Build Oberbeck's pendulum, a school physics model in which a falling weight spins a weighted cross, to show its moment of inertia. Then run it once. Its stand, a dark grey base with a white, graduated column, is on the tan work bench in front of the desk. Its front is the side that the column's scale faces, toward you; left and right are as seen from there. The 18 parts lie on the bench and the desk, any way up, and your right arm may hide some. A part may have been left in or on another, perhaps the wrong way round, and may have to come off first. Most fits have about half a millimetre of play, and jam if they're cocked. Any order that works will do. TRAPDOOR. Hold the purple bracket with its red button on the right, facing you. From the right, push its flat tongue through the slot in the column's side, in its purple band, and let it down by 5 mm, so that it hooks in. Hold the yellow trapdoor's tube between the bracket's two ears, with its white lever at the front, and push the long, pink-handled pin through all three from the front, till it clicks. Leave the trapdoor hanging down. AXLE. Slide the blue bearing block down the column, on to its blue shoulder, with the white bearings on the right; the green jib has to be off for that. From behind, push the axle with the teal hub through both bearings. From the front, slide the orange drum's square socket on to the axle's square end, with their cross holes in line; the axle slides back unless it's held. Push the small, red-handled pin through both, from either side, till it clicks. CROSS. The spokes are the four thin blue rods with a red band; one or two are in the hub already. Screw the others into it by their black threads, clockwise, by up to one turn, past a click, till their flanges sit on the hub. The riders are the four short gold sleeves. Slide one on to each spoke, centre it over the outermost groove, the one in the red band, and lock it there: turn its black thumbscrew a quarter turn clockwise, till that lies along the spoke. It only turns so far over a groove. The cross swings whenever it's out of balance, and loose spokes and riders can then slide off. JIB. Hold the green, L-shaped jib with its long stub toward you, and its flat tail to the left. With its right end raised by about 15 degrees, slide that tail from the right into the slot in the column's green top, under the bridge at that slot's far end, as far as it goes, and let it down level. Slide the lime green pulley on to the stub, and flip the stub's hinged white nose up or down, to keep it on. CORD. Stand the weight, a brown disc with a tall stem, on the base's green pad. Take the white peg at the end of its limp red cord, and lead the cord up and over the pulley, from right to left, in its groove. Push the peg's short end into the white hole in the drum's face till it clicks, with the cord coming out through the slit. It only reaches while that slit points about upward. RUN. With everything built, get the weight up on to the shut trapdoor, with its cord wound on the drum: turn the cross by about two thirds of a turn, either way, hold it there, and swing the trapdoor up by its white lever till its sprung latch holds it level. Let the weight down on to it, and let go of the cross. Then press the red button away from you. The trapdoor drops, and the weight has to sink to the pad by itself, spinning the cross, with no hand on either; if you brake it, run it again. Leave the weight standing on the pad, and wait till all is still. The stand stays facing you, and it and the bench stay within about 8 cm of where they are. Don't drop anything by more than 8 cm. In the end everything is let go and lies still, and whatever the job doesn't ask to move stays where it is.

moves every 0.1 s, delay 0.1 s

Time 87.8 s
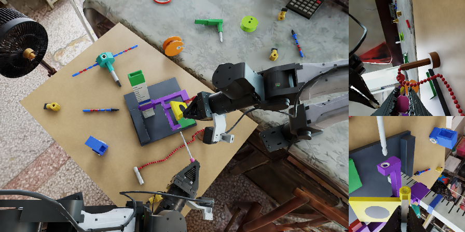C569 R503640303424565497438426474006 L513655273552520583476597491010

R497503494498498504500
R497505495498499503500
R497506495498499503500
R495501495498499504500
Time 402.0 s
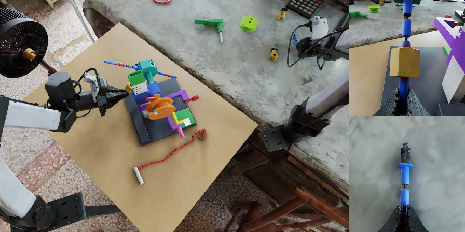C569 R616670388490574567599503512007 L459656329593520532533495406008

R491441515504490492500 L501498502
R480440520505484487500 L501498502
R467448521505478484500 L501497502
R464455519504477482500 L501497502
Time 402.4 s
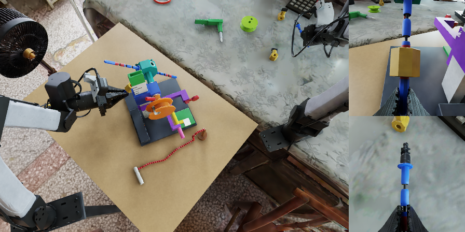C569 R610655392488573567597495523007 L459656329593520532533495406008

R464460516505477482500 L501497502
R465461516506478482500 L501497502
R477466512507484486500 L501497502
R477465512507484486500 L501498502
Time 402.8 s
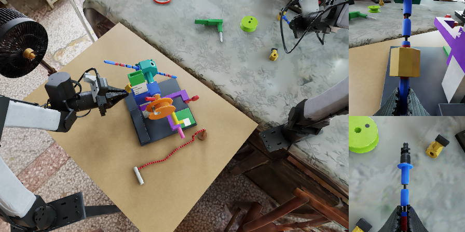C569 R598650395484575564589482543007 L459656329593520532533495406008

R473463512508482486500 L501498502
R478465513509485488500 L501497502
R474462512510483488500 L501497502
R471462510510482487500 L501497502
